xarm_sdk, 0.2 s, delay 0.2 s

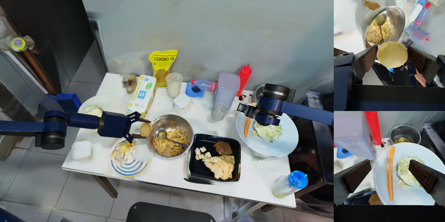R 575 -279 196, 64 -18 -75, -27 -96 1, 74. L 419 150 195, 34 -74 -59, 73 -20 66, 58. Camera 17 -1 931, 56 9 -82, 16 -99 0
right.set_servo_cartesian([575.3, -279.1, 195.8, 179.5, -41.3, -15.1])
right.set_gripper_position(833)
left.set_servo_cartesian([419.0, 150.5, 195.0, 131.7, 28.0, 47.1])
left.set_gripper_position(650)

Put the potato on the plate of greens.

right.set_servo_cartesian([575.3, -279.1, 195.8, 179.4, -41.4, -15.0])
right.set_gripper_position(845)
left.set_servo_cartesian([406.2, 63.9, 214.2, 109.5, 35.2, 27.6])
left.set_gripper_position(602)
